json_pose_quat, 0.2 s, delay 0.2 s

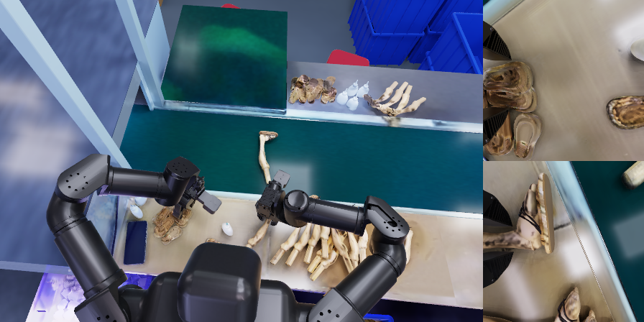R 356 -127 27, -2 -5 -100, -39 -92 5, 29. L 358 192 48, -15 20 -97, -86 46 23, 56. Camera -5 -37 1158, 47 2 -88, 8 -100 2
{"right": {"position": [0.356, -0.127, 0.027], "rotation": [0.024, 0.980, -0.197, -0.004], "gripper": 0.029}, "left": {"position": [0.358, 0.192, 0.048], "rotation": [0.015, 0.503, -0.855, -0.125], "gripper": 0.056}}

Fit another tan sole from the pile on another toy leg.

{"right": {"position": [0.352, -0.136, 0.037], "rotation": [0.027, 0.980, -0.197, -0.005], "gripper": 0.030}, "left": {"gripper": 0.057}}
